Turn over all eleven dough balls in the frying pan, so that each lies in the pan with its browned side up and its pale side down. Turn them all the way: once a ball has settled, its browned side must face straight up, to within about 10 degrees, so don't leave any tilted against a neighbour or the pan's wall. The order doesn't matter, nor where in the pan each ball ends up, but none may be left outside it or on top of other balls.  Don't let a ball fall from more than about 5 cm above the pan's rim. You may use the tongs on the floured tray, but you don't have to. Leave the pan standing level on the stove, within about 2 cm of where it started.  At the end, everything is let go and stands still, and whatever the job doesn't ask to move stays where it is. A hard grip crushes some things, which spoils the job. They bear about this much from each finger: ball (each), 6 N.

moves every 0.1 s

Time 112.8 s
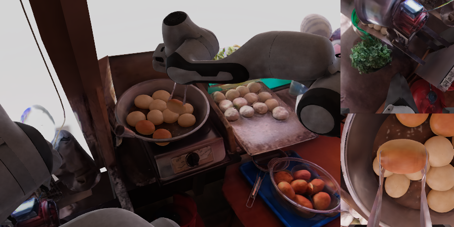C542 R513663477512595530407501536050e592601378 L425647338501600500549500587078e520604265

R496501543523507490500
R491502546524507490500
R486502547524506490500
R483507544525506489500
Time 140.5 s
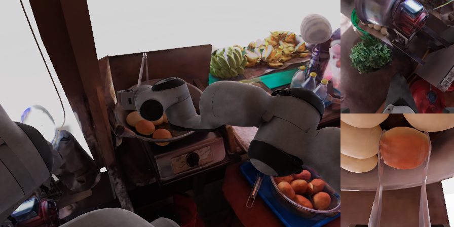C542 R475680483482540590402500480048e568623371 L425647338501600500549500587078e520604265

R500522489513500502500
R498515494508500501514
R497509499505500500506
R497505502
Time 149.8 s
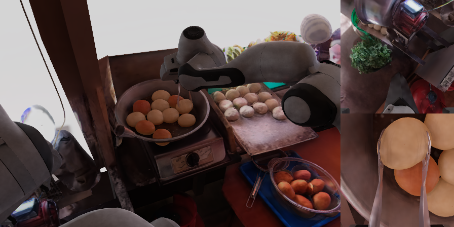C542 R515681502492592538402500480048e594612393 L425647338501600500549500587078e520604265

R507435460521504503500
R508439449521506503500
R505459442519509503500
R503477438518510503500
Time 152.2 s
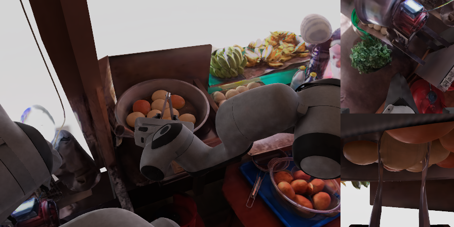C542 R499683448513514598401499513048e578603356 L425647338501600500549500587078e520604265

R508512489508502497514
R510504495504502498507
R510499499502502498500
R511496501501502499495
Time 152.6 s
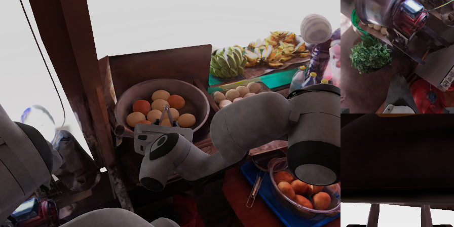C542 R498686446513509599401499513056e576606355 L425647338501600500549500587078e520604265

R511496501
R510497500501501498495
R509497499
R508498498
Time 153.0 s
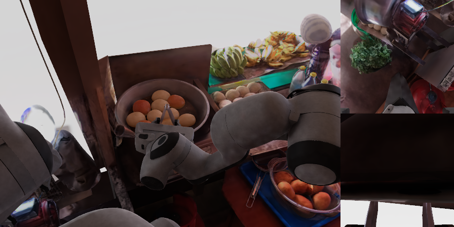C542 R500685447514508599401500514055e576605355 L425647338501600500549500587078e520604265

R506499497
R505498497
R503497497
R502481503494500501500
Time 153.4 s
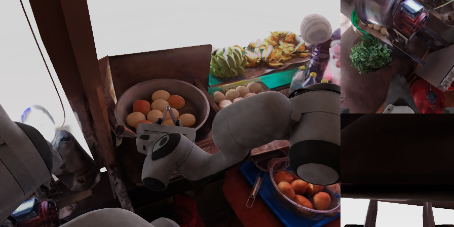C542 R501685446514508599401501514056e576605355 L425647338501600500549500587078e520604265

R502466508489500502500
R502451514481500503500
R504444519475501504500
R506453522471501504500
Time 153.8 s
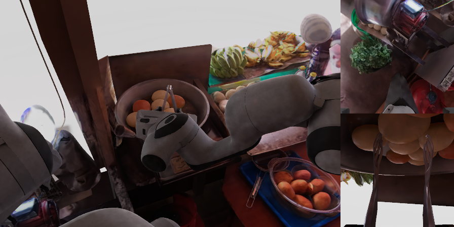C542 R501674449514519597401501514056e584598355 L425647338501600500549500587078e520604265

R504465523471501505500
R501482524471500505500
R496495523472500505500
R492503518480500504500
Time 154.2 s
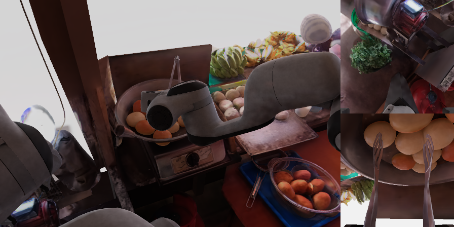C542 R506663455514548587401501515056e594592358 L425647338501600500549500587078e520604265

R490506517482499504500
R489508515483499504500
R488508515483499503500
R488506516486499503500
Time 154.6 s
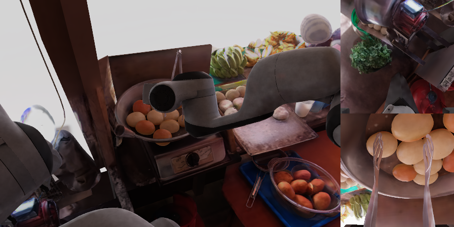C542 R506665458513559579401502515056e595592361 L425647338501600500549500587078e520604265

R487507516489500503500
R487509515490500503500
R486512514490499503500
R485513515490499504500
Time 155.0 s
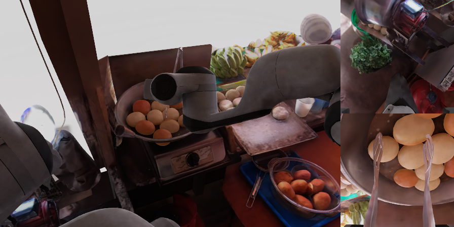C542 R507665459513566574401502515056e596592362 L425647338501600500549500587078e520604265

R485511515491499504500
R485509513494499503500
R485506512496499503500
R485505510496499503500
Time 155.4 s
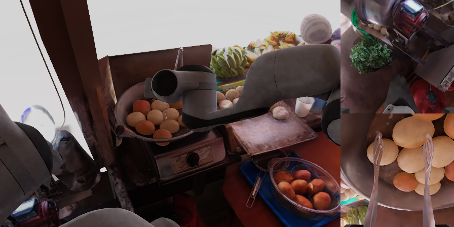C542 R507667461512569571401502515056e595593363 L425647338501600500549500587078e520604265

R485505509496499503500
R485504509496499502500
R487503510498500502500
R490501509
